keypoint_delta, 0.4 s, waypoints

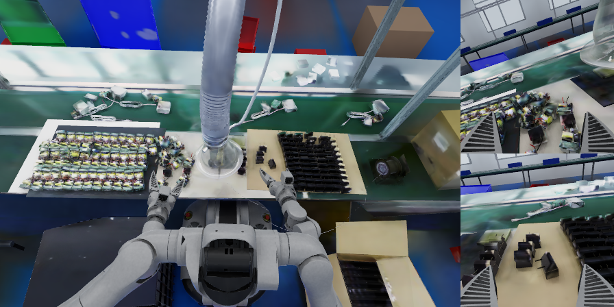R 232 1146 648, -10 47 88, 99 10 6, 119. L -246 1060 559, 1 36 93, 95 30 -12, 119. Camera 1245, 2 84 54, 100 -2 0

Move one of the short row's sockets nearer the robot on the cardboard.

R503505535491528476491522490
